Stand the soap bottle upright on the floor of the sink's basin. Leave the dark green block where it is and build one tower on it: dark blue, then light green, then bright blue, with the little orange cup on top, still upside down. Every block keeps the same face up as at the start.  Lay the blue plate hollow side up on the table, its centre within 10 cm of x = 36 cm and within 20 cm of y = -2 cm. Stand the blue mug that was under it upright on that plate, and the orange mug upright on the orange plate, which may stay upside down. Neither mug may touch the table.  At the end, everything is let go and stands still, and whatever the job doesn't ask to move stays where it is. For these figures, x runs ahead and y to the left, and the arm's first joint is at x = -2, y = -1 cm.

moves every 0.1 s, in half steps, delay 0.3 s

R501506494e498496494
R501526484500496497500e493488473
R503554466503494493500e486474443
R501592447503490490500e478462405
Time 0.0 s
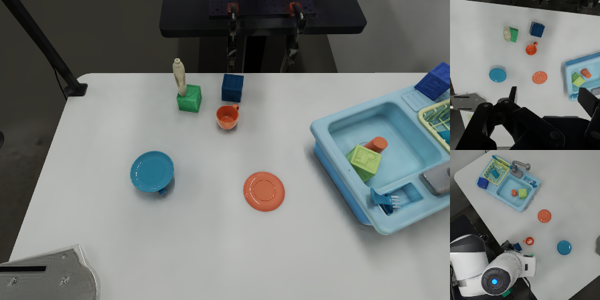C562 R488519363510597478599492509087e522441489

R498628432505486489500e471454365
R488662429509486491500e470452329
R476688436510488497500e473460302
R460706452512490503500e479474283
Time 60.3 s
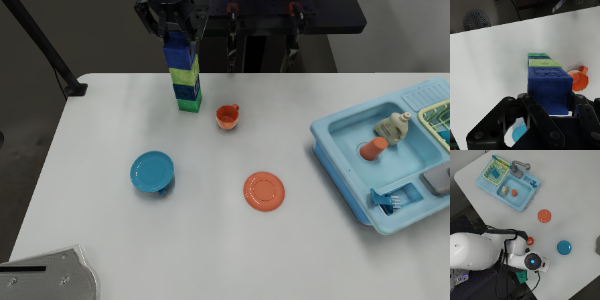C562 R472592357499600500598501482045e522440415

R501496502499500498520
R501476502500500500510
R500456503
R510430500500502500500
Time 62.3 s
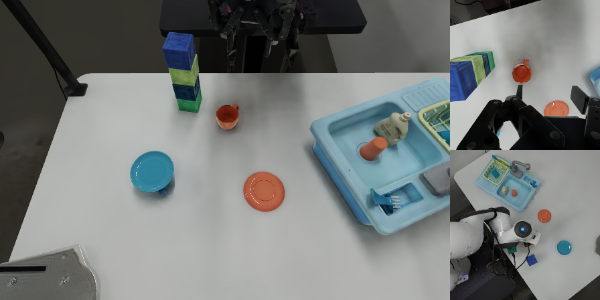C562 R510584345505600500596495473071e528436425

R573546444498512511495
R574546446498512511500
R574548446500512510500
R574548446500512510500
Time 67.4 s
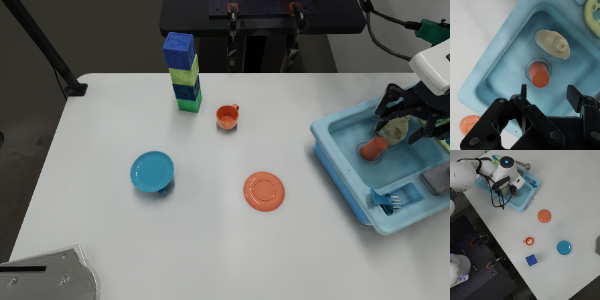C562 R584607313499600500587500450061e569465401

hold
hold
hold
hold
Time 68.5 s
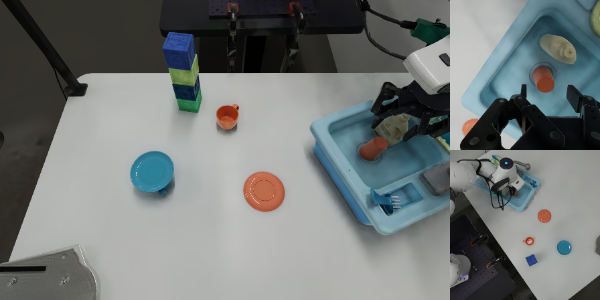C562 R583609316498600502587502451061e569465400

R510544473495500494500
R512540472495500494500
R512538472494500495500
R513540473495502496500
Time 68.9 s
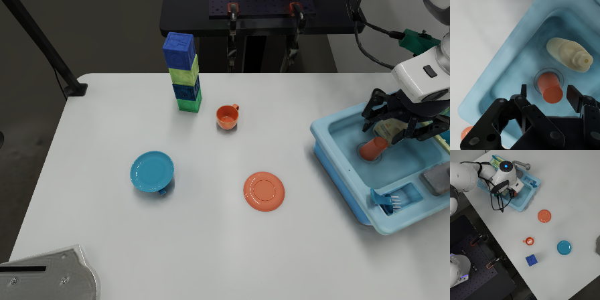C562 R582615317497600502587504451061e570468399

R513544473495502496500
R513540473495502496500
R513536473495502496500
R513530473495502494500
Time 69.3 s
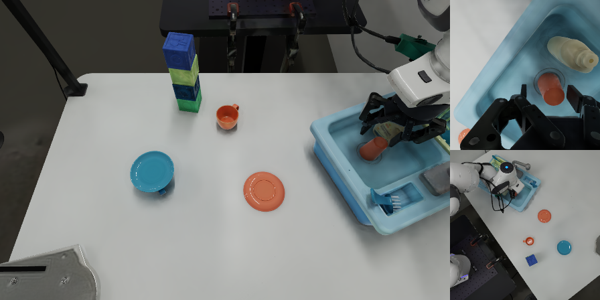C562 R582617317497600502587503451061e570470397

R513526473495502494488
R511524475495502494488
R511524477495502496483
R509524481496500498492
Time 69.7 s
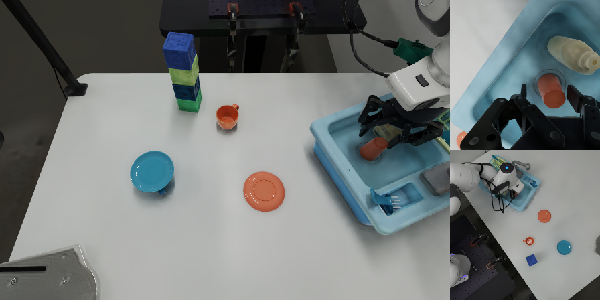C562 R582619317497600502587503451060e571471397

R505518486499500498487
R504512492499500498494
R502502496499500498491
R502496499500500500495
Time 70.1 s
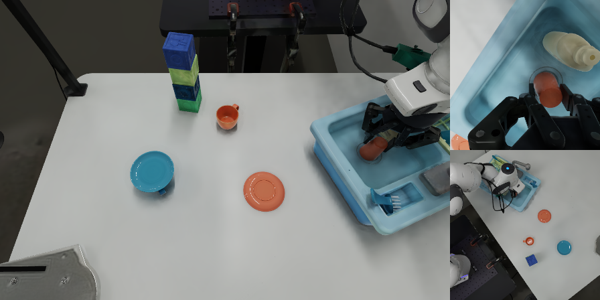C562 R583621314499600501587501451041e571473395

R500496503500500500464
R500496503500500500466
R501496504500500500466
R500496503500500500466
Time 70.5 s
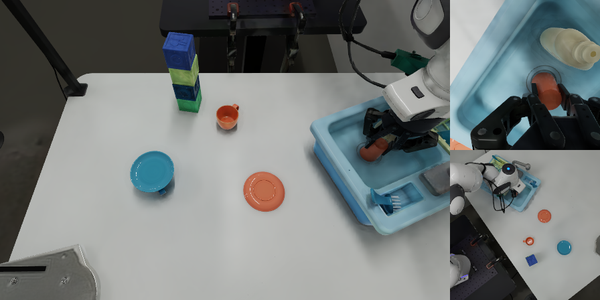C562 R583622313500600500587500451034e571475394

R498496504
R498496504
R498496504
R498496504
R498496504
R498496504
R498496504
R498496504
R498496504
R498496504
R500496503
R500496503
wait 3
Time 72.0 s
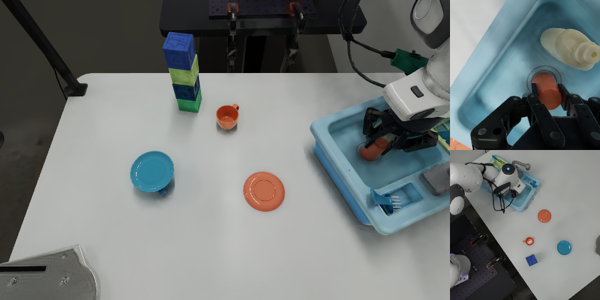C562 R583622313500600500587500451034e571474394

hold
hold
hold
R498480501
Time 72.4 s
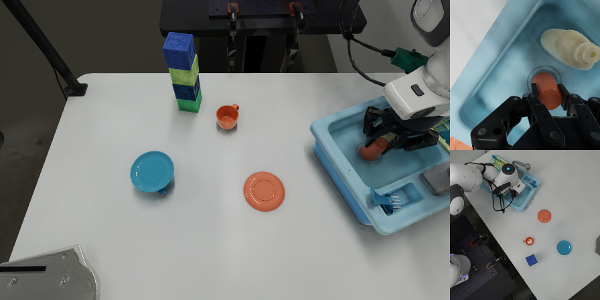C562 R583622313500600500587500451034e570473395

R497460502
R475422510
R452390520
R423376536
R400376553506498501490
R384384565508498501490
R378394571508498501490
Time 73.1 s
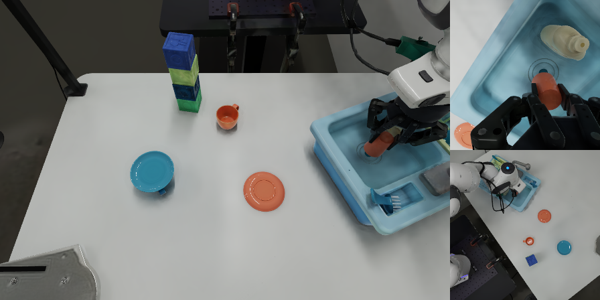C562 R580613313500600497587498450034e568467398

R377400572508498501490
R381402571506498501490
R388404567
R395406564
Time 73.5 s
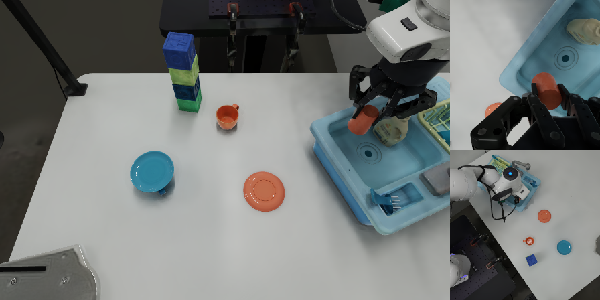C562 R563597318500600498587499450034e559453406

R408418557
R419428549
R423438544
R424446538
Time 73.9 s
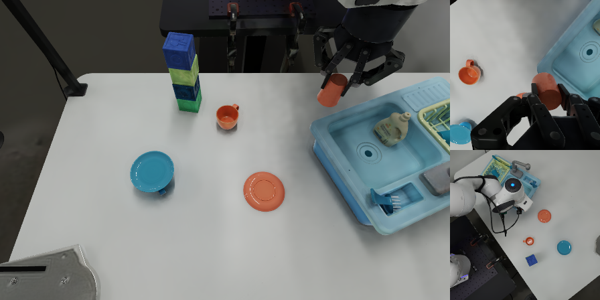C562 R545585326499600498587500450034e547443416

R420454536
R416458534
R411462535
R407466533
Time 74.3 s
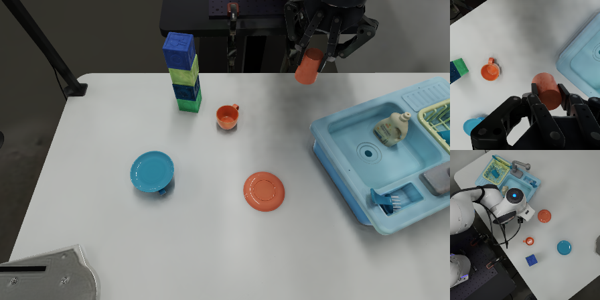C562 R534578333500600499587500451034e536437424

R405472532
R404476530
R401478530
R400480528
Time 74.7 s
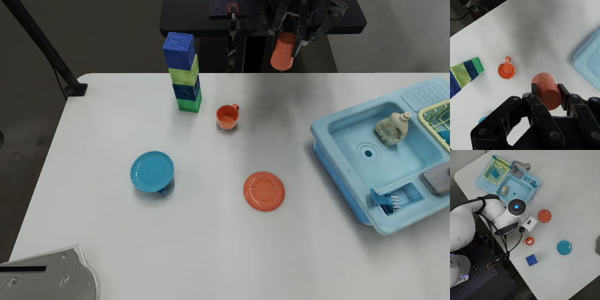C562 R522575338500600499587500451034e528435430

R400482528
R397482528
R397482528
R394482528
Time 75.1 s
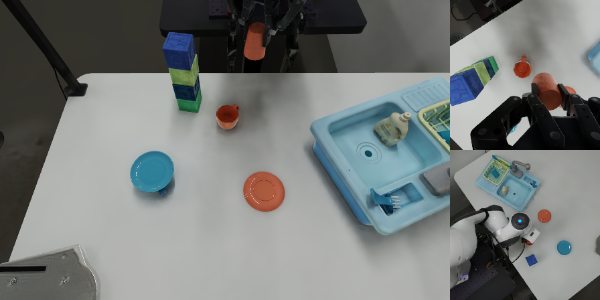C562 R509574344500600499587499451034e521434434

R394482528
R391482527
R393484526
R399486524
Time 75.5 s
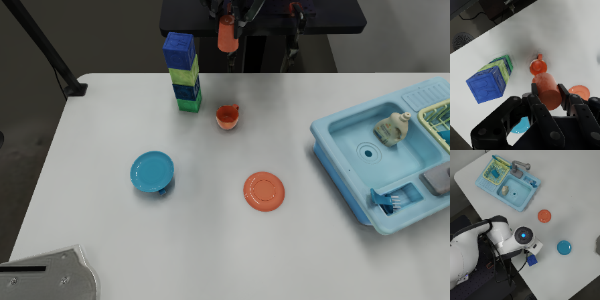C562 R497574349501600499587499451034e517433438

R415488519
R426492514
R433496509
R438500506
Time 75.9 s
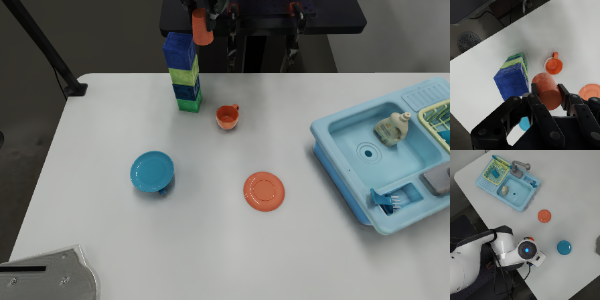C562 R485574354501600499587498451034e515434440

R441502503
R441502501502504506490
R445500496502504506490
R450504492500504507490
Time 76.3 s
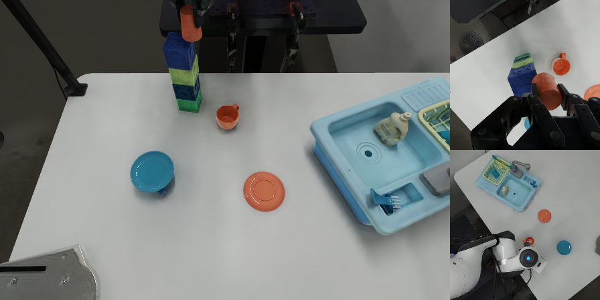C562 R480575357502600499588497452034e514434440

R452506488501504509490
R451510486500504510490
R452512485500504510490
R455508486500502510490
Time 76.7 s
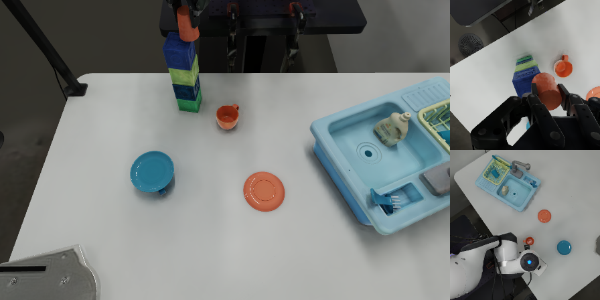C562 R478576358504600499588496452034e514434438

R458502486501502512490
R461496484500502510490
R464494481500502510490
R466492480499502508490
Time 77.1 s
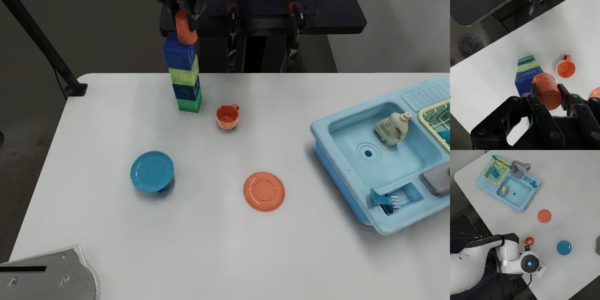C562 R477579359504600500587496452034e516434435

R466492480499502508490
R468492484500502507490
R473494487502502506490
R481496491
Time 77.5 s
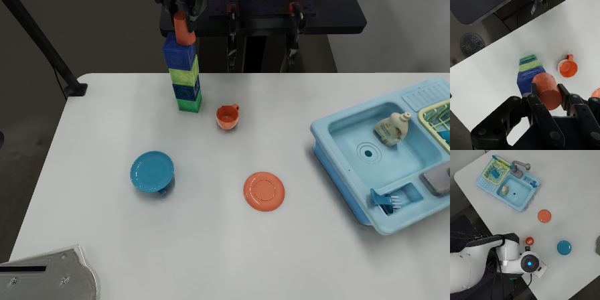C562 R476579359503600499587497452034e517434434

R489498498
hold
R502500503
R505498504
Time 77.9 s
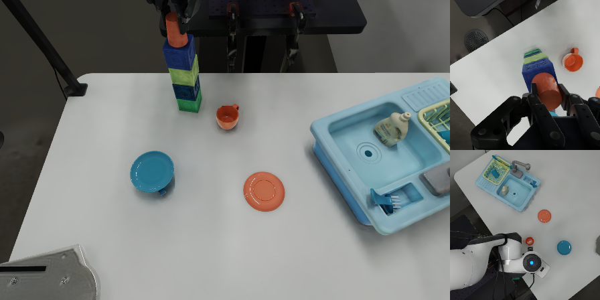C562 R472578356499600499587500451034e518435432

R505498504
R505498504
R507498503
R507498503
R506498501
R506498501
R504496499
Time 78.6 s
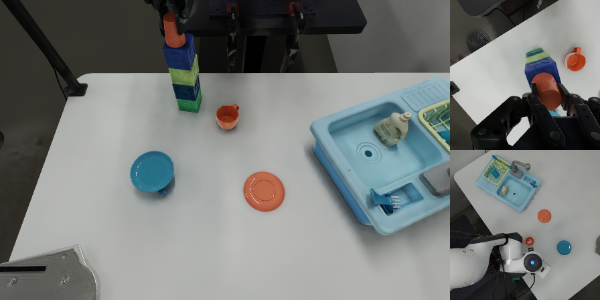C562 R472578357499600500587501451034e519435431

R504496499
R503496498
R503498498
hold
hold
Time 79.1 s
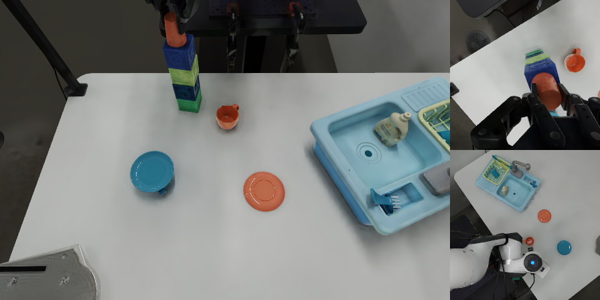C562 R472578357499600500587501451034e519435431

hold
hold
R501500502500500500519
R501500502500500500519
R501500502500500500519
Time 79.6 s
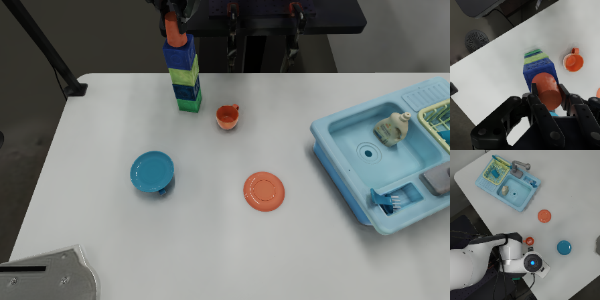C562 R472578357500600500587500451034e518435431

R501500502500500500512
R500478500
R500456500
R502420489
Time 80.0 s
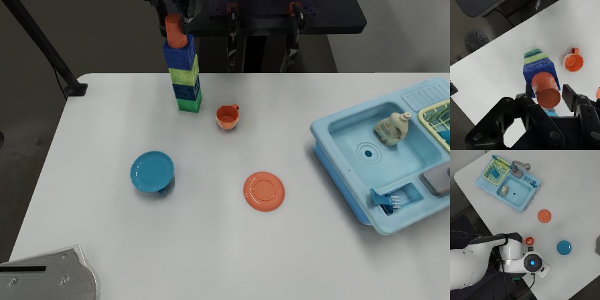C562 R472578357500600500587500451051e518435432

R506392474
R505408459497498510500
R504436450496490522500
R504482445501482536500
